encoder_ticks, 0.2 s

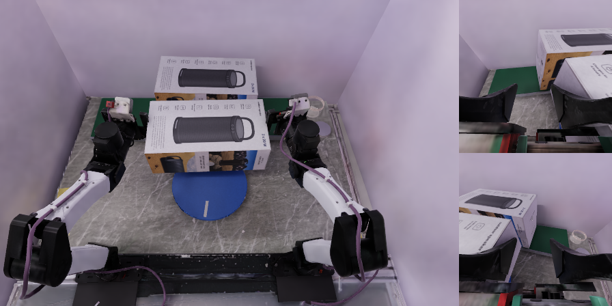R joints 9 73 44 30 -3 0, 422 -227 283, 98 21 3, 21 -98 1, 80. L joints -12 73 43 26 -5 -1, 419 227 257, 99 -13 -5, -13 -99 1, 80. Camera -184 -18 956, 55 -6 -83, -4 -100 5
2156,2876,2553,2385,2017,2042,80,1909,2880,2541,2345,1995,2038,80

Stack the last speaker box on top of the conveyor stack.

2190,2867,2683,2310,1931,2087,85,1882,2870,2667,2275,2089,2012,85
